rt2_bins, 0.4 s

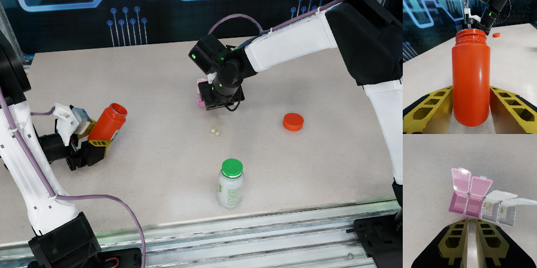R 412 3 30, 56 6 -83, 15 -99 2, 9. L 305 285 52, 47 -84 -26, -88 -44 -17, 52. Camera -294 136 620, 71 -9 -70, -14 -99 -1

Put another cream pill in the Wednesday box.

0 129 128 128 128 128 129 247 128 128 128 128 128 128 157
